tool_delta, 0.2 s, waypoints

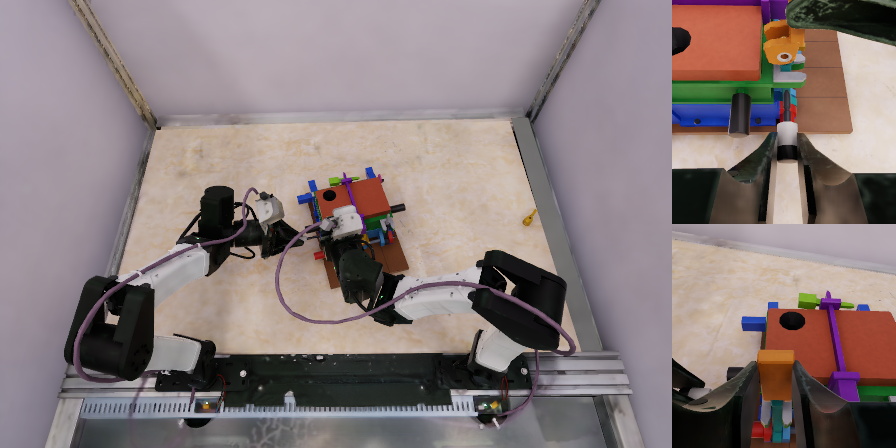R -31 763 442, -26 2 96, 96 -2 26, 23. L -111 818 430, 94 27 22, 24 -6 -97, 15. Camera 945, -3 87 49, 100 3 0

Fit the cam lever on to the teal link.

R494499498500500501477 L501500500500499500485
